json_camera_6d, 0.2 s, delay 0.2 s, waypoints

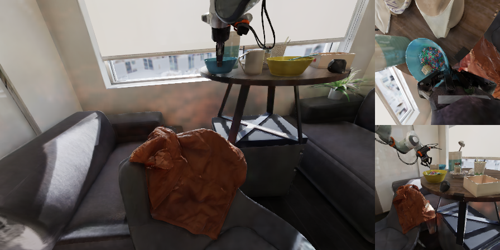R 154 -294 722, 15 59 79, -17 80 -57, 4. Camera 148, -6 -88 -47
{"arm": {"position": [0.154, -0.294, 0.722], "rotation": [0.974, 0.050, -0.220, -0.170, 0.804, -0.570], "gripper": 0.004}}

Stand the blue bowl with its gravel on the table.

{"arm": {"position": [0.151, -0.296, 0.725], "rotation": [0.976, 0.050, -0.213, -0.168, 0.796, -0.582], "gripper": 0.000}}
